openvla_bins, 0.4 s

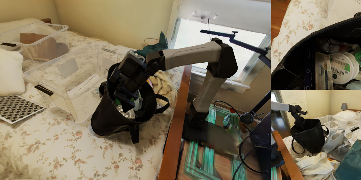R -40 72 618, -59 63 50, 9 -56 82, 74. Camera 677, 6 -77 -63

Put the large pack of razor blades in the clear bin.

127 137 130 128 127 130 255
